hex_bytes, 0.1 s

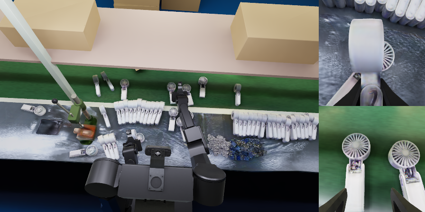R 156 1176 722, -4 70 71, 100 0 6, 57. L -127 1170 365, 4 83 56, 97 -17 17, 23. Camera 1268, 2 88 47, 100 -2 0

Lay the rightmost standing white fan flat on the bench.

8008008008008008006BA7C589E8187597D67C8FFF
